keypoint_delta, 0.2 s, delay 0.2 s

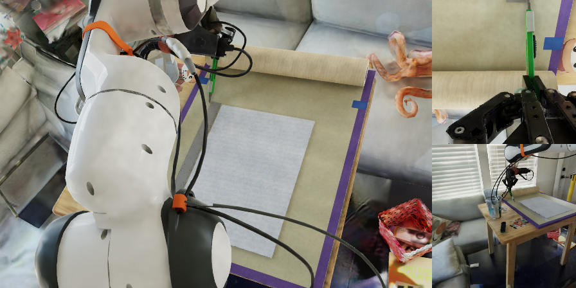R -146 628 657, 5 98 18, -93 -2 36, 7. Camera 724, -19 82 54, 97 22 0

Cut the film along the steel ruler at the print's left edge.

R504491510493500504506500499
